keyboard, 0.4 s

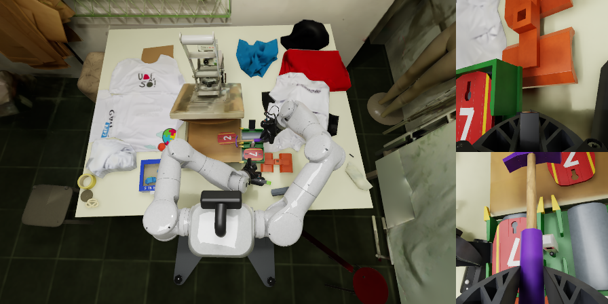R 172 1140 451, -49 85 -19, 6 25 97, 19. L 137 1249 329, 44 74 51, 0 57 -82, 10. Camera 1343, -1 95 32, 100 1 0

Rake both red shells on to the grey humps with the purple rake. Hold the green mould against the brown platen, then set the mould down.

R> a9 f2 w18 e1 x19 L> x10
